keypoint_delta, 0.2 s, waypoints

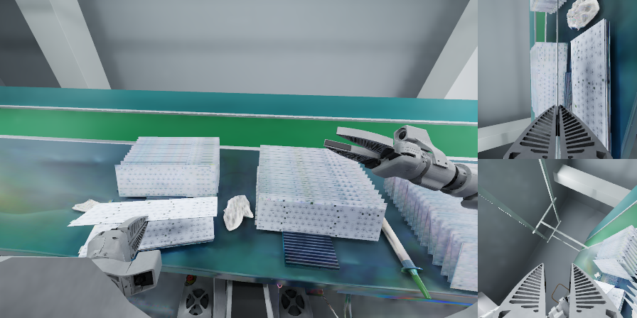R 228 227 392, -94 -23 25, -7 85 52, 47. L -250 427 312, -9 40 91, 2 92 -40, 3. Base. Camera 568, 0 59 81, 100 0 0

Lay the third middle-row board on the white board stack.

R524511484490523519515524533 L496512504491502498490511495 B500500500
